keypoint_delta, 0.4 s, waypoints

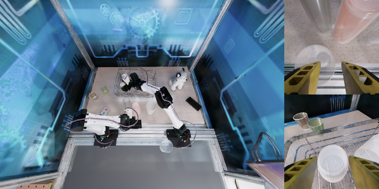R -187 849 602, -84 49 24, 30 4 95, 61. L -103 854 271, 0 85 53, 100 -1 1, 43. Camera 953, 0 86 51, 100 0 0

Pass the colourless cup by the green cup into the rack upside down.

R498515502507493542483488466 L505521509499500498508501500
